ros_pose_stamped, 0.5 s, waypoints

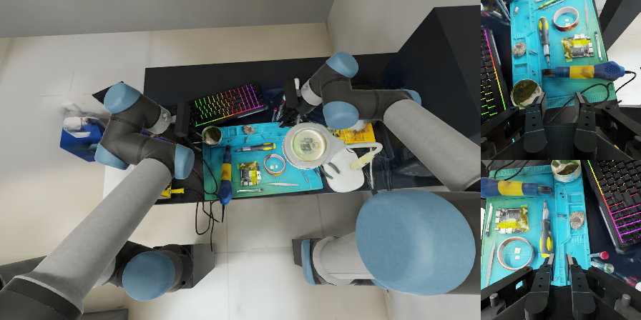R 473 -101 142, -6 42 -91, 100 -1 -7, 16. L 392 198 176, -4 -46 -89, -100 8 0, 40. Camera 75 56 898, 32 0 -95, -5 -100 -2
right_pose: {position: {x: 0.4732, y: -0.1015, z: 0.1416}, orientation: {x: -0.698, y: -0.683, z: -0.127, w: 0.176}}
right_gripper: {position: 0.0163}
left_pose: {position: {x: 0.3923, y: 0.1984, z: 0.1762}, orientation: {x: 0.659, y: -0.714, z: 0.161, w: 0.174}}
left_gripper: {position: 0.0398}

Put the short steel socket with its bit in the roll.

right_pose: {position: {x: 0.5277, y: -0.1502, z: 0.0690}, orientation: {x: -0.705, y: -0.667, z: -0.138, w: 0.199}}
left_pose: {position: {x: 0.3924, y: 0.1986, z: 0.1763}, orientation: {x: 0.658, y: -0.714, z: 0.161, w: 0.174}}
